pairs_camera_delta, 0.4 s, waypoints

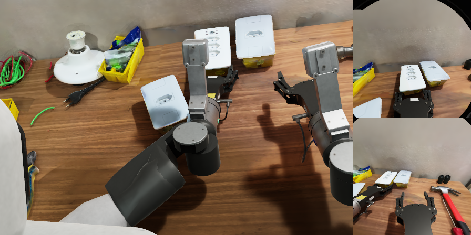R 237 -83 765, -4 -62 79, 97 -21 -12, 69. L 84 -103 894, 19 -60 78, 97 -1 -25, 65. Camera 704, -22 -55 -81

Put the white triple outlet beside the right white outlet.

R: position x=+0 y=+0 z=+0 grip=+1 | L: position x=+11 y=-9 z=+7 rotation rx=+0.0 ry=+0.2 rz=+0.1 grip=-2
